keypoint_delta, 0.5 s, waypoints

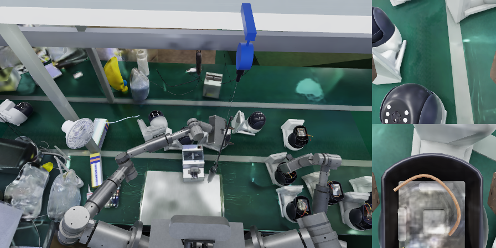R 568 1200 512, -6 95 30, 93 -6 37, 78. L 256 1089 638, 74 65 14, -7 29 -96, 78. Camera 1376, 0 83 55, 100 -1 0

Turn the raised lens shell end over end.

R500506500511499505489501496 L500500500
